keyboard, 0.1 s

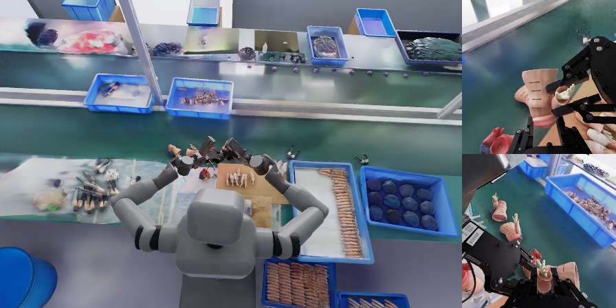R -3 1186 695, -64 48 60, 60 -18 78, 19. L -20 1240 696, 71 49 51, 62 -9 -78, 33. Camera 1328, 2 87 49, 100 -2 0

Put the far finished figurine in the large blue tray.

R> d1 s2 x19 L> x33
